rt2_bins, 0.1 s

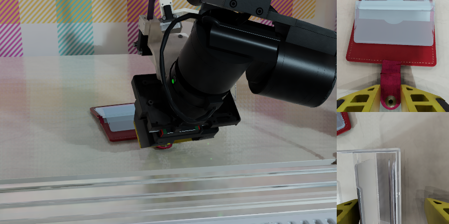R 368 -102 35, -34 29 -89, 93 -6 -37, 63. L 115 0 14, 69 19 -70, 25 -97 -1, 19. Camera -373 65 197, 94 -14 -30, -14 -99 0

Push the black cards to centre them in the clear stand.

0 128 128 128 128 128 128 86 128 128 128 128 128 128 255
